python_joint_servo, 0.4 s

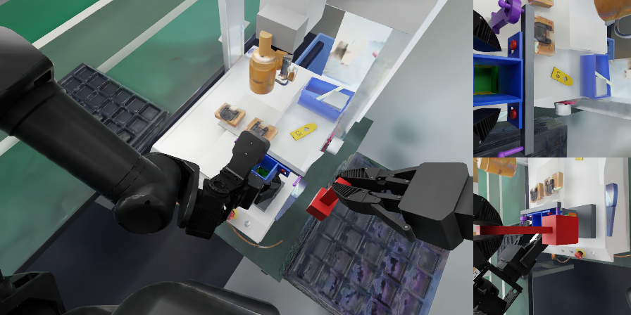R joints 61 -106 -110 -128 65 -73 -11, 324 -135 355, 27 63 -73, -92 39 -1, 10. L joints 49 154 43 -145 138 -26 54, 398 -9 167, 66 -30 -69, -39 -92 3, 67. Camera 160 -9 711, 42 12 -90, 26 -96 0
right.servo_j([1.068, -1.846, -1.919, -2.238, 1.131, -1.275, -0.184])
right.gripper.move(0.010)
left.servo_j([0.853, 2.694, 0.751, -2.538, 2.401, -0.459, 0.938])
left.gripper.move(0.067)

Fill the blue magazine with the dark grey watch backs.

right.gripper.move(0.000)
left.servo_j([0.858, 2.699, 0.749, -2.532, 2.399, -0.460, 0.937])
left.gripper.move(0.038)
